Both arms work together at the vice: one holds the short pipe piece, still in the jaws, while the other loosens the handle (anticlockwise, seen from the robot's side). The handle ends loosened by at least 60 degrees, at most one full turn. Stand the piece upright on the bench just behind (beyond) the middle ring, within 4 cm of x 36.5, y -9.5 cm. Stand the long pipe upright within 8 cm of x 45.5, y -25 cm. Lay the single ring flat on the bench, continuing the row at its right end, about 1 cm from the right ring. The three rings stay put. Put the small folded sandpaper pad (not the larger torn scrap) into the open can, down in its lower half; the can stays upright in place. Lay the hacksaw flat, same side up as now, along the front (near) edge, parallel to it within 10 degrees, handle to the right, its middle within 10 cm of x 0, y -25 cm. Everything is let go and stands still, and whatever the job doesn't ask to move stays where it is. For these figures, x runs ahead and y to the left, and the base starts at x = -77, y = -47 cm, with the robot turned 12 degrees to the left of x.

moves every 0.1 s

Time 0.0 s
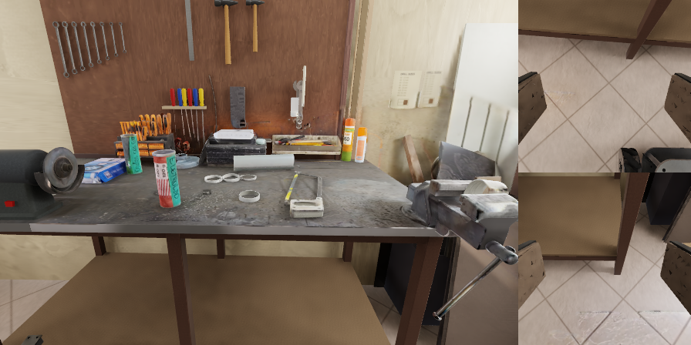C517 R612636350500561580600502499078e610613201 L390640346501584554600497503078e386630232 E500519

E500572
E500572
E500526
hold
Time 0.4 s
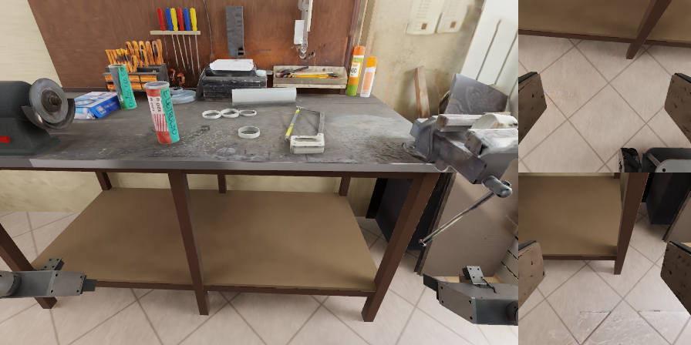C532 R612634345499561579600501500078e612610197 L390637339500584554600497504078e387628226 E500531

hold
L505501503500501499500e501501503
L518501511501504498500e502503511
L536499520501508496500e504506523
